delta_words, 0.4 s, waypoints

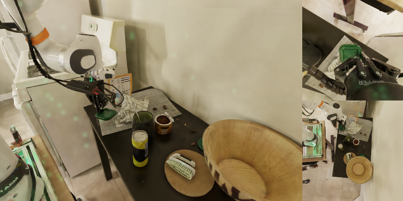R -246 442 595, -2 100 -3, -90 0 43, 13. Camera 522, 1 54 84, 100 -2 0

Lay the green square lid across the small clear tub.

R left 8 down 18 away 3 tipaway 1 close 13
